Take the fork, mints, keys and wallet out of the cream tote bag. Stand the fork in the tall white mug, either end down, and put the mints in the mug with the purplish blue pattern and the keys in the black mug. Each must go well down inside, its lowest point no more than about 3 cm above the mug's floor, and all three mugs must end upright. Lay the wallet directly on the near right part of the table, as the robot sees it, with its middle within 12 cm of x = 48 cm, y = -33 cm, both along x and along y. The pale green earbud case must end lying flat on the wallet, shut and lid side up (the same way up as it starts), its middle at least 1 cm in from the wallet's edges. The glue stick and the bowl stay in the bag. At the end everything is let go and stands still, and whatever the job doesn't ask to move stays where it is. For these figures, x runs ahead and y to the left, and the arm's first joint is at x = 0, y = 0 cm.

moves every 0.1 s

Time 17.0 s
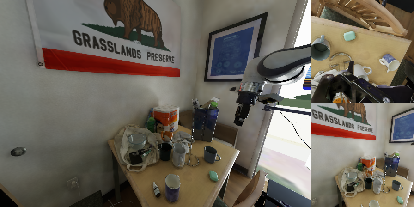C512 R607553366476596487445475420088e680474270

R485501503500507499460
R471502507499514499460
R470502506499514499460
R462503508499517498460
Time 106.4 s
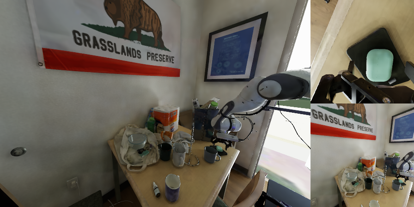C512 R643639434500600500407500537088e634496346

R490452499500497500500
R481442498500495499500
R467437495500492499500
R457437494499491499500
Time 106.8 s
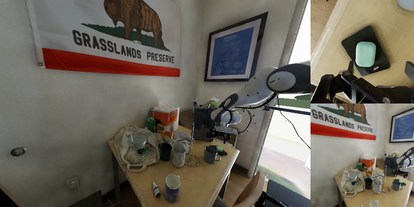C512 R636624435499600501405499531088e635489339

R451438493499490498500
R451439494500489498500
R452439496500489497500
R453439499500490497500
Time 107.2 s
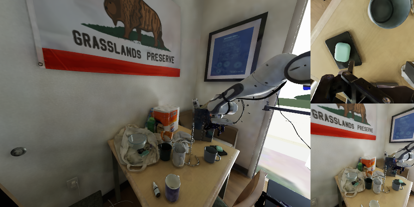C512 R619605432498600501402498518088e635482329

R454439501500490497500
R453439503501490497500
R451444504501489497500
R448449504501489496500
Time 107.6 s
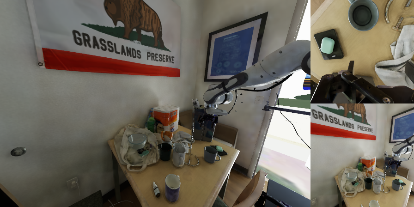C512 R603587431497600501400496506088e635478323

R450462504501491496500
R453472504502492496500
R458481505502493496500
R459488505503494496500
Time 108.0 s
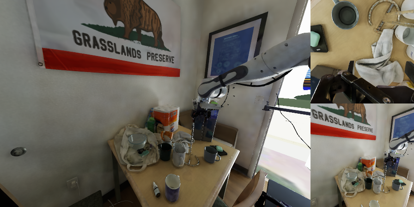C512 R587578429496600502400496495088e633478321

R458493506503494496500
R456497507503494496500
R467501509503496496500
R466504510503496496500
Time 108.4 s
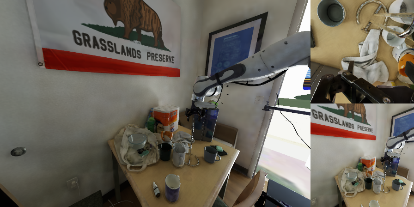C512 R574575427495600504401495487088e630478321

R464506510503496496500
R457507510504495496500
R463507511504496496500
R461507511504496497500
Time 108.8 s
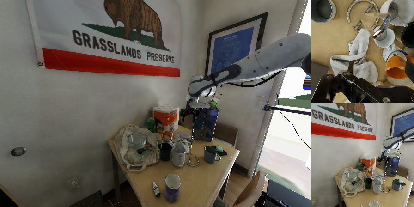C512 R563575425494600505402495480088e627480322

R459507512504496497500
R454507512505495498500
R461507512504496498500
R459509512505496498500
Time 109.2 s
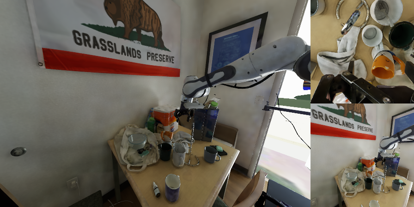C512 R552576424493600506404495474088e622483323

R457510513505496498500
R452511512506495498500
R460511513505496498500
R458515513505496498500
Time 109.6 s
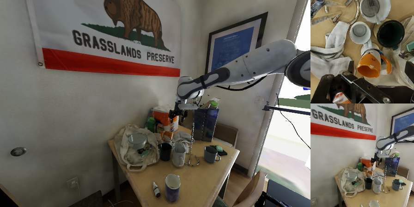C512 R540577422492599508405495468088e618486324

R457518513506496498500
R453520513506495499500
R462518513506496499500
R461522512506496499500
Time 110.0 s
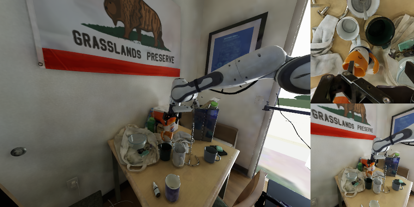C512 R529580421491599510408496462088e613490326

R461525512507495500500
R456529511507494500500
R464525511506495500500
R464528511507495500500
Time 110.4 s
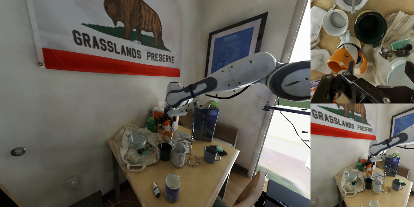C512 R519586420489599513410496457088e608495327

R463531511507494500500
R460535510507493501500
R465531509506494501500
R464533509507494501500e476532508
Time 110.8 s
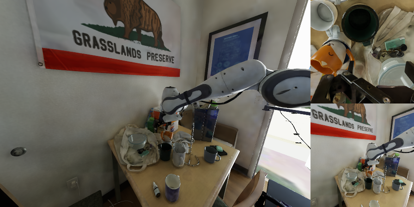C512 R510593419487598516413496452088e603500328

R463534510507493501500
R459536509507492501500
R465531509506494501500
R464533510507494501500
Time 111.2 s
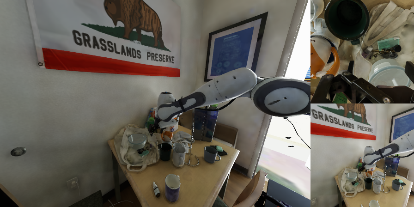C512 R501601417484597519416497446088e598506329

R462534510507493501500
R460536509507492501500
R465533509507493501500
R467531509507494501500
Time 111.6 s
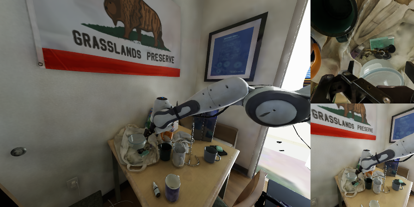C512 R492608416481596522419498441088e593514330

R470528509506495501500
R473525509505495501500
R475522509505495501500
R478520509505496501500
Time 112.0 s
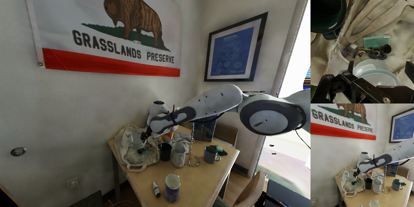C512 R486613416480595523422499438088e590520330

R481518509504497501500
R484517509504497501500
R485516508504497501500
R486516508504497501500
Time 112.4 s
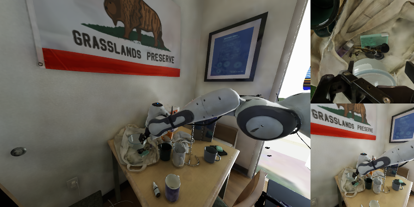C512 R483616416479595524423499436088e589524331

R486516507504497501500
R488514507503498501500
R490512507503498501500
R492511508
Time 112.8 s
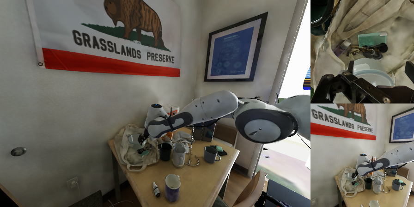C512 R481617416478594525424499435088e588526331

R493510507
R494509507
R495509507
R496509506
